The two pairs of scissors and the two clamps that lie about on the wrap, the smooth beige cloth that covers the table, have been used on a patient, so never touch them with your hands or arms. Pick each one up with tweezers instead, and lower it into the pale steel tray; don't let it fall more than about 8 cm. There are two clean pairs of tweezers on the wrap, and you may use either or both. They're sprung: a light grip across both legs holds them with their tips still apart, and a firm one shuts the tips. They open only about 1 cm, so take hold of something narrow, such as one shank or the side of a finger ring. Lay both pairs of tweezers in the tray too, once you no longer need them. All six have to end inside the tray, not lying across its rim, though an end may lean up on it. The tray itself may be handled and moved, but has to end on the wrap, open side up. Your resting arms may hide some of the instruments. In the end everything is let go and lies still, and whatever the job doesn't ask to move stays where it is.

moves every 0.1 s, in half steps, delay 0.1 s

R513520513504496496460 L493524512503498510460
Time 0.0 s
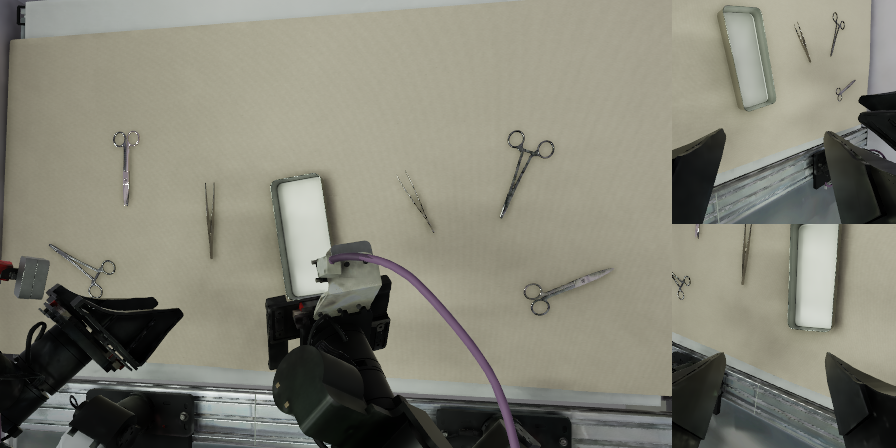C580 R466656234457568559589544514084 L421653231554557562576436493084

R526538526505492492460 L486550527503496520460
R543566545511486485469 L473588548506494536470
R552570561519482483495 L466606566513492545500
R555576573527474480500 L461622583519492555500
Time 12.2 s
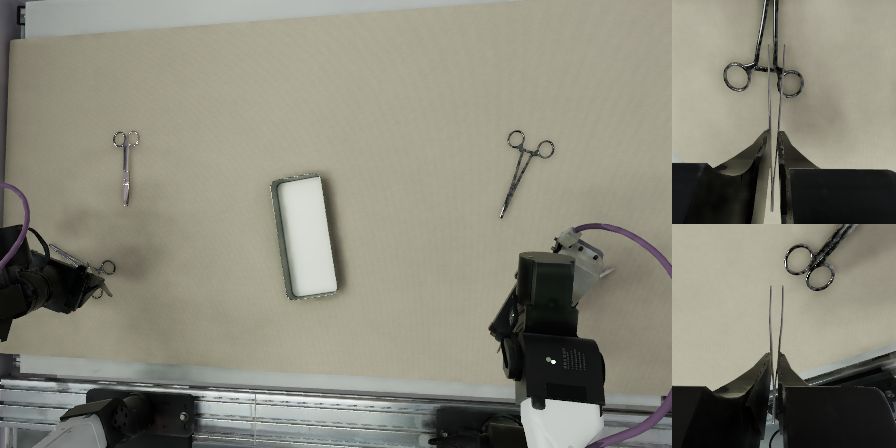C580 R533699224510598514587499450007 L361705236476597510542501591008

L503514492
L503512492
L503512490
L505512488
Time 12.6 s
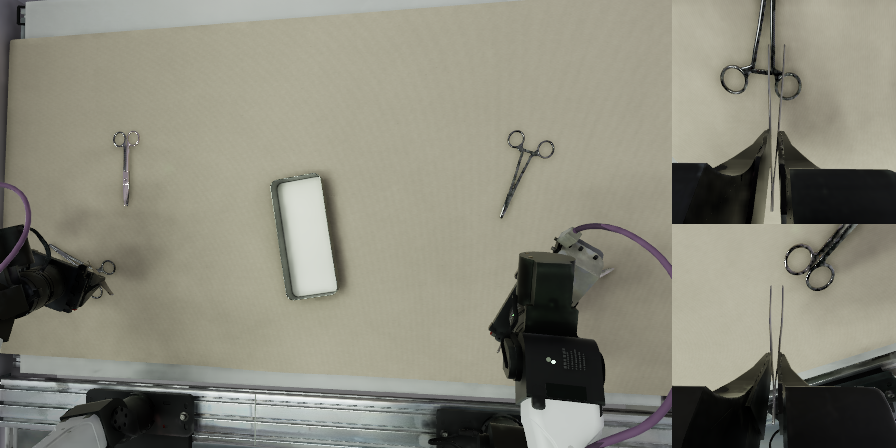C580 R533699224510598514587499450007 L361705237476596511542500591008

L505512488
L503508490
hold
L496496502
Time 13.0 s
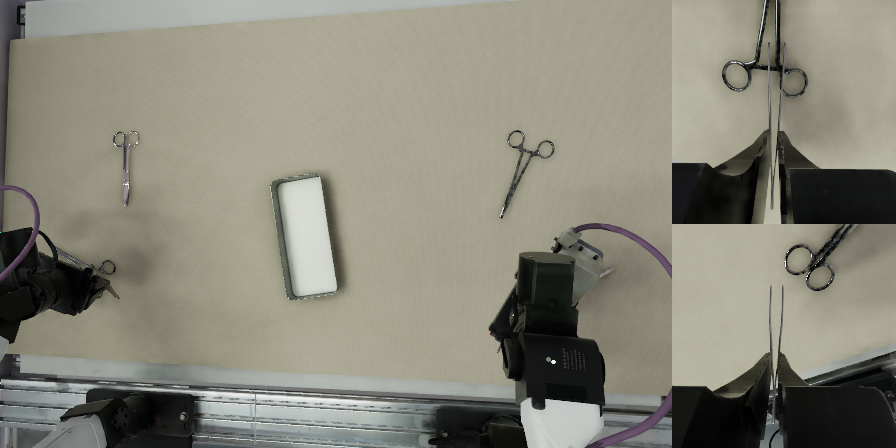C580 R533699224510598514587499450007 L362707235476597509542502591008

L496498502
L498500500
hold
hold
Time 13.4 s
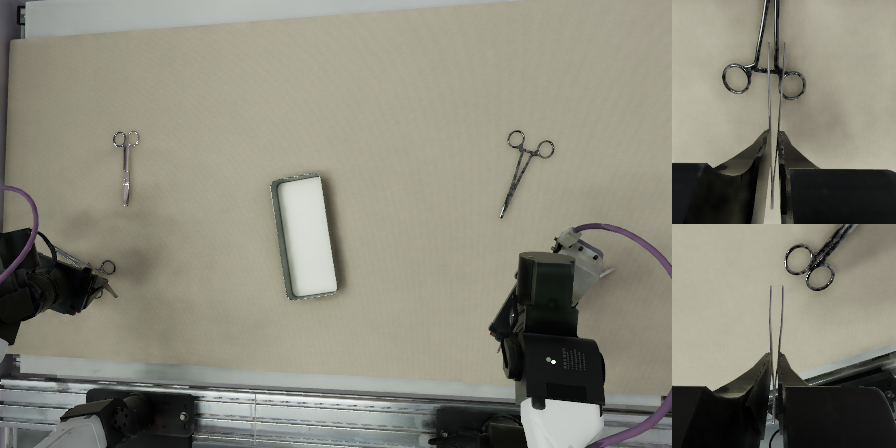C580 R533699224510598514587499450007 L362706235474596511542501591008

hold
L500504496
L500508496
L500510496
L500508500
L500504502500500500492
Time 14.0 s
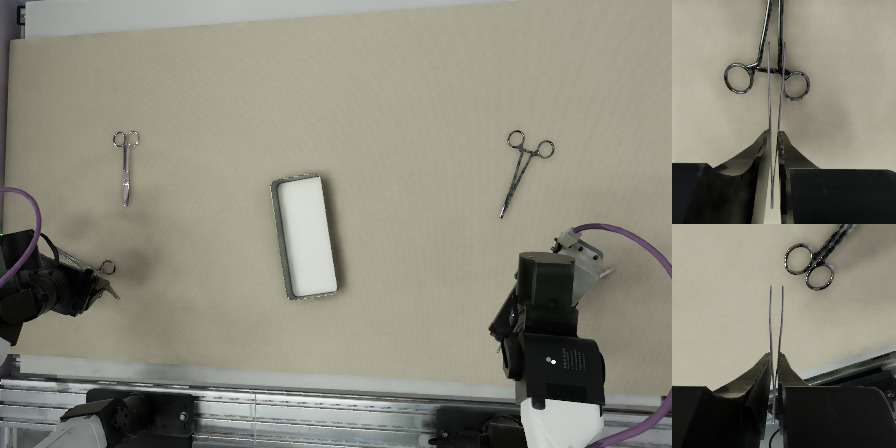C580 R533699224510598514587499450007 L362707235474596510542502591008

L498504502500500500492
hold
hold
hold
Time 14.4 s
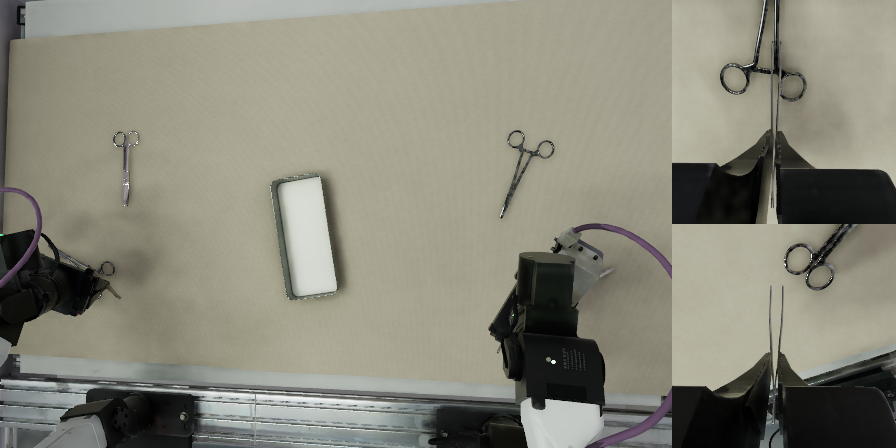C580 R533699224510598514587498450007 L362708235474596510542501591005

hold
L500496500
L500488498
L500480498
L500472498
L500466500
L500460502
L498464506
L498470506
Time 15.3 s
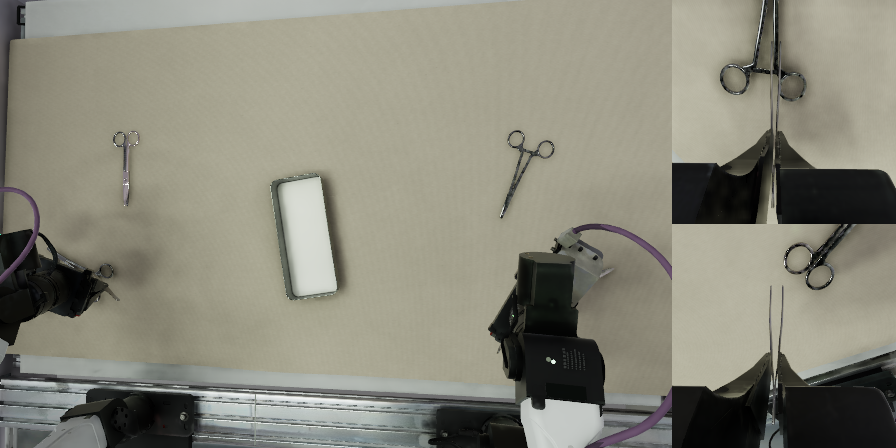C580 R533699224510599514587498450007 L362706234474596509542503591005

L498476506
L498478506
L499478508
L499480508
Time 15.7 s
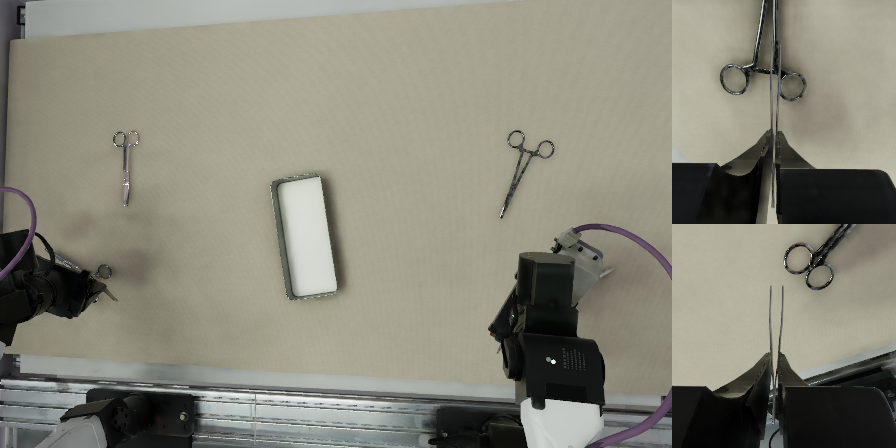C580 R533699224510599514587498450007 L362705234475596509542503591005

L500488504
L500496500
hold
hold
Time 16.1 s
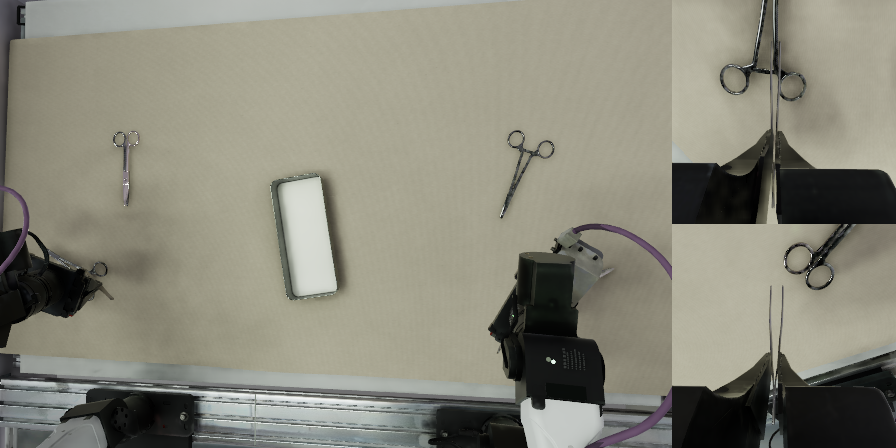C580 R533699224510599514587498450007 L362703235474596510542502591005

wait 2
R506512504 L500472502
R512524505 L502442502
R515532509 L534422502502506502497
R515536515500498500500 L566418498502514502497
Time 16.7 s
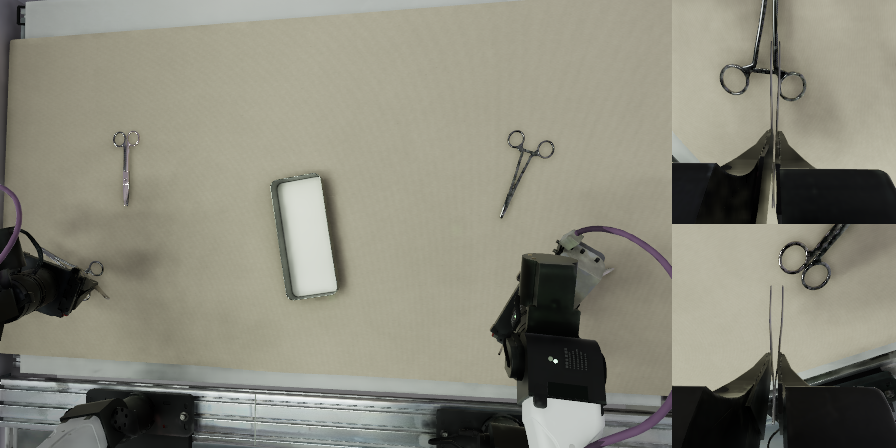C580 R534700223510599513586498449007 L362698236474596511542501591005

R509534517 L607450485500526504497
R505532518 L625482478500534504497
R501524516 L629506476501536508497
R501520516 L627514480504536508497
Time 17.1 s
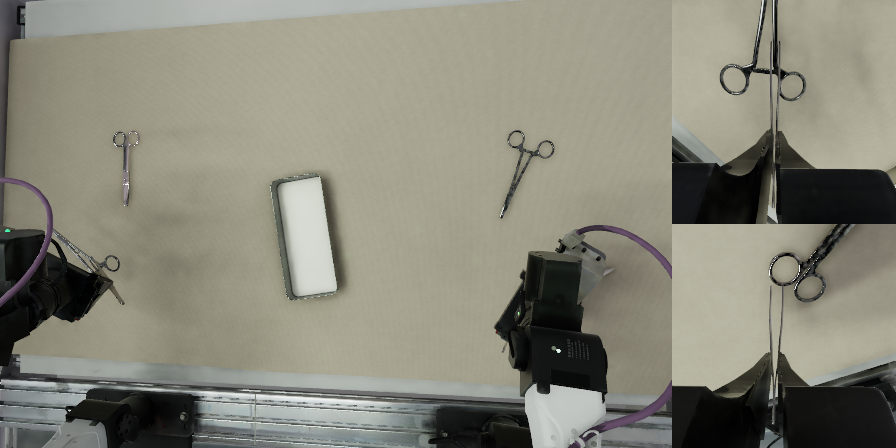C580 R536705223510599512586497449007 L380688237476595520559498581005

R501514516 L619520482505534510497
R499510512 L615522487507534512497
R499508512 L614526495507534512497
R499506510 L617522507511534511497
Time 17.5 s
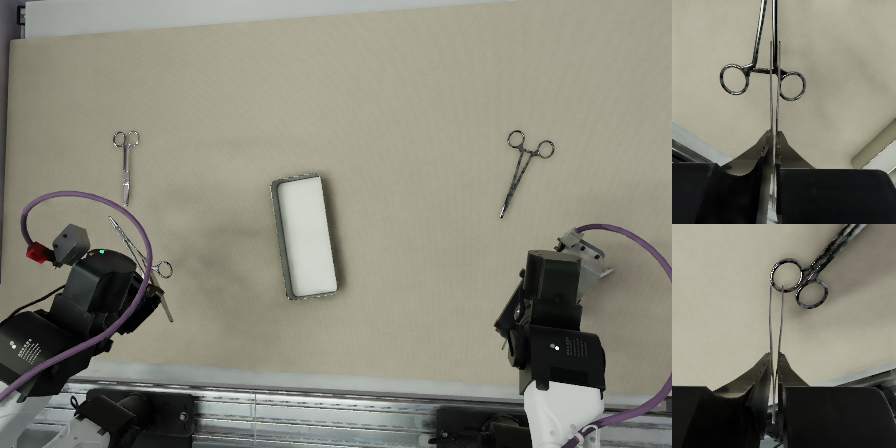C580 R536706224511599513586497450007 L401689233479594528578498563005

R499506510 L621514518515536509497
R499506508 L628508526518538507497
R499506508 L628508528518538505497
R498502506 L626510526518540505497
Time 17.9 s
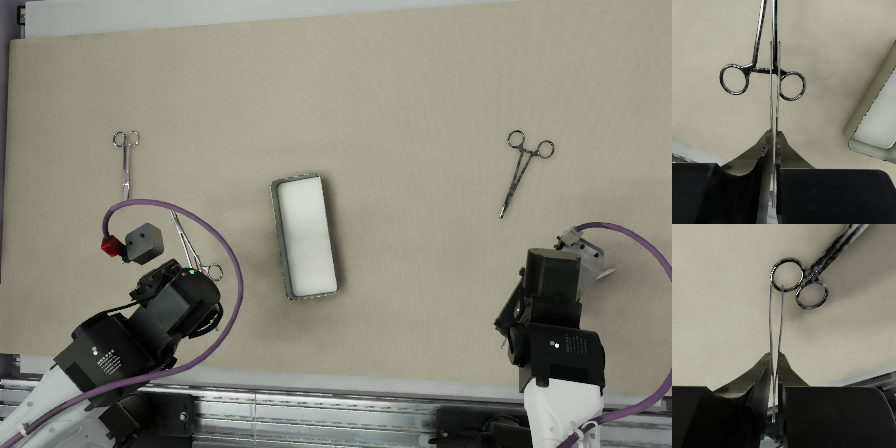C580 R536707224510599513586498450007 L421692231483592536591500543005

R500500504 L624510526518542505497
L626510526518546507497
L618510529516544507497
L612510529516542507497
